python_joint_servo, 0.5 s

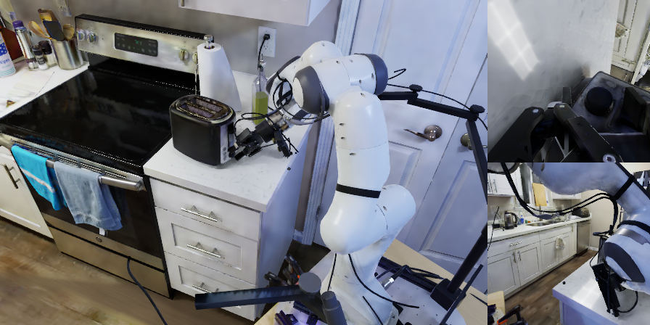R joints -12 22 -19 -118 70 102 -64, 562 -79 42, 31 81 -49, -6 54 84, 57. Camera -222 630 863, 56 -54 -63, -69 -73 1
arm.servo_j([-0.216, 0.391, -0.325, -2.068, 1.218, 1.773, -1.123])
arm.gripper.move(0.057)

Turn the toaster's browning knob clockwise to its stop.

arm.servo_j([-0.228, 0.319, -0.347, -2.116, 1.150, 1.794, -1.127])
arm.gripper.move(0.056)
